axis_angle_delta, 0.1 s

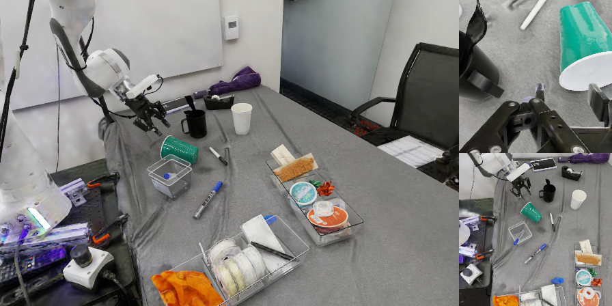R 412 222 101, 47 -43 -77, -80 -57 -17, 48. Camera 254 -734 610, 34 75 -57, 89 -45 -6

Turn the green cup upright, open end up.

position: 0.2 -0.5 0.0; rotation: -0.11 -0.65 -0.75 1.9
